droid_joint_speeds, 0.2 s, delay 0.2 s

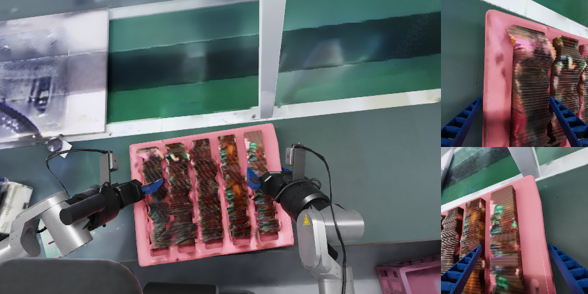R joints 7 -29 -4 -108 125 -54 87, 376 -233 62, 59 41 -70, 11 -89 -44, 101. L joints -16 45 -45 -122 22 59 15, 334 101 56, 46 -31 -83, 16 -90 42, 101. Camera 155 -200 987, 30 10 -95, 2 -100 -9

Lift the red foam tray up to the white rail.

[0.00, 0.14, 0.09, -0.08, 0.23, 0.02, 0.11, 0.00, 0.00, 0.21, 0.06, 0.06, 0.23, -0.22, 0.14, 0.00]
